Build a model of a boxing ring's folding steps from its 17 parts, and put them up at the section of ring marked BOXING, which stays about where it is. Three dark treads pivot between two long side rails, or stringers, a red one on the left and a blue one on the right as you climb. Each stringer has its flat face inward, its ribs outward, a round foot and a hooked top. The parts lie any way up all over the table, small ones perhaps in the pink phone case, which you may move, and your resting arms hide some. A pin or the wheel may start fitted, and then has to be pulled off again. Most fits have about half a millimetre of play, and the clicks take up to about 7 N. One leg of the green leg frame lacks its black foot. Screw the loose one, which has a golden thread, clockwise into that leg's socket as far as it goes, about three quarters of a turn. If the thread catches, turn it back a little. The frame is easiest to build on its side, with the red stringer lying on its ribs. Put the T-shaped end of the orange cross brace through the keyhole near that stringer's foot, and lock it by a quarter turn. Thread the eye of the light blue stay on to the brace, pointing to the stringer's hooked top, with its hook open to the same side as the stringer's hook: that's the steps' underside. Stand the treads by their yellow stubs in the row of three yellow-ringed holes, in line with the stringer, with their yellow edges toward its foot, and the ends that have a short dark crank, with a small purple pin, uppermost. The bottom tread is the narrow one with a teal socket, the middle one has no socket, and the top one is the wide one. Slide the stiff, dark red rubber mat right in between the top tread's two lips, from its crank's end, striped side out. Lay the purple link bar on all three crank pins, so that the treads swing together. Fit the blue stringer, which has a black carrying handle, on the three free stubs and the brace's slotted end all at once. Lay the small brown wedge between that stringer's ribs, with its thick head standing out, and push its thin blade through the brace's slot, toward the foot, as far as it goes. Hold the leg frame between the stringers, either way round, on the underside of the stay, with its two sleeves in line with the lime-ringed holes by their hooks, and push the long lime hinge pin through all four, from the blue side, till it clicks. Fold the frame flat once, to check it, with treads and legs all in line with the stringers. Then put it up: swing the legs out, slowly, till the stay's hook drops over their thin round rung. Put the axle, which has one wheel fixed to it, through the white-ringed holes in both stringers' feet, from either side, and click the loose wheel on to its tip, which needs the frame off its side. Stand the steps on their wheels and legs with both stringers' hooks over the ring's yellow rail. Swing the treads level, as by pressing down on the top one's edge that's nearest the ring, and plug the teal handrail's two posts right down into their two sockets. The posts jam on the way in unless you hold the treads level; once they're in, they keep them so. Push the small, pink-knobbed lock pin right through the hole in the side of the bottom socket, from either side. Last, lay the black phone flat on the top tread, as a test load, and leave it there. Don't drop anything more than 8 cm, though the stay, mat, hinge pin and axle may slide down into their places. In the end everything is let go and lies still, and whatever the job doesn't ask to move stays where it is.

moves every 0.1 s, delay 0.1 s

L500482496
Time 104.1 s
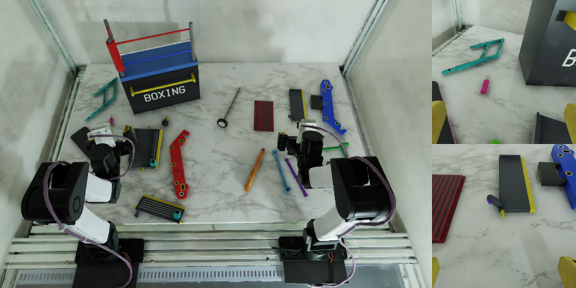C560 R573723387507547588600498494093 L413708384481519596597489521093

L500464493
R500482496 L499457502494501502500
R500464493 L499464515486503504500
R501453497496499499500 L498489524473504507500
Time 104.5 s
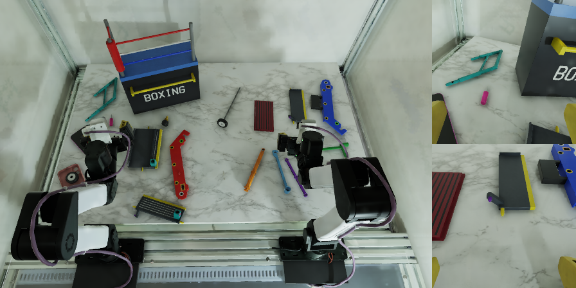C560 R573722386507548587600498494093 L413696383481517597597488521093

R501452505492499498500 L497510521464506508500
R502467509482497497500 L499516511461508508500
R504483504474496496500 L499516505460509507500
R505489494470495496500 L500510495461511506500
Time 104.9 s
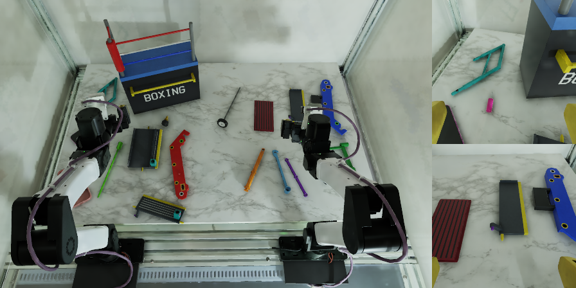C560 R573705390507551586600497494093 L412691393483540590598500519093

R504489487468495497500 L500505488463511504500
R503488477467494498500 L501500477464511503500
R503485469467494499500 L502497470464512501500
R503481459467493500500 L504493460464512499500
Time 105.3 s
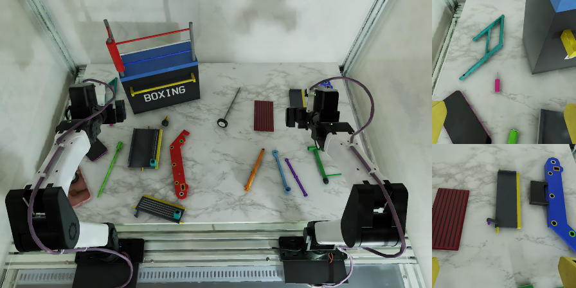C560 R575697391506567574600493498093 L411689394486562577599509511093

R502478451466493500500 L505489454464512498500
R501475442466493501500 L507486444463512496500
R499473434466493502500 L509483437463513495500
R498472427466494504500 L510482431464512493500
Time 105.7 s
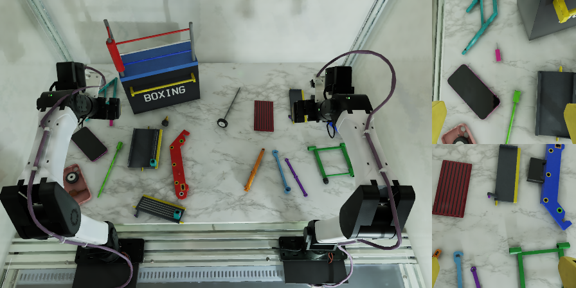C560 R576684382503585553600493505093 L411680385493584554599510497093

R497471423467494504500 L512481427465511492500
R496484438473495504500 L511490441473508493500
R496496455480496503500 L510498457481506495500
R496505470486497503500 L507504471487504496500
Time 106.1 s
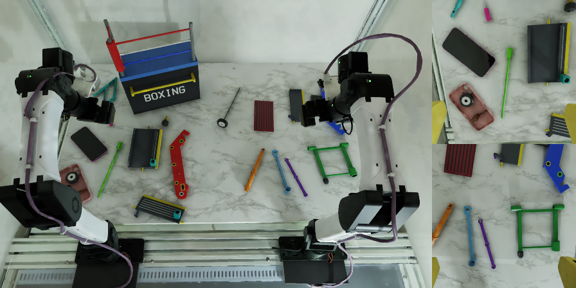C560 R577673367500594534599496510093 L412673371500595533599504488093

R497504481490498502500 L505502482492503497500
R498501487494499502500 L504500488495502497500
R499500490496499501500 L504499491496502497500
R499498493497499501500 L503499493497501497500
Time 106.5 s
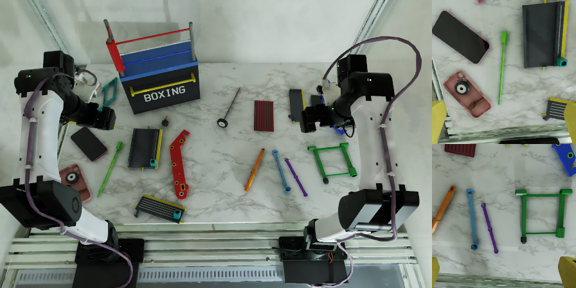C560 R576675363498597526599498512093 L413675366502597526599502485093

R499497496 L502498497
R500498498 L501498499
R500500499
hold
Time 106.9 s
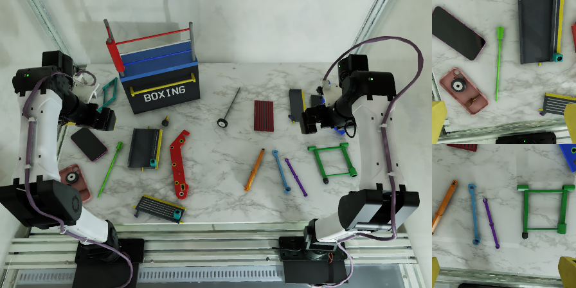C560 R576674361498597524599499512093 L414674365504597524599500484093

hold
hold
L511509506498498500468
L522517510497496499468
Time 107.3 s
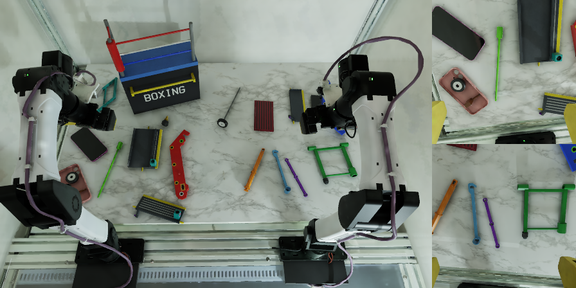C560 R576674361498597524599500512093 L414674365504597524599499484093

L532525514495493498484
L525523512496493498500
L523526512496490499500
L525527513496489500500
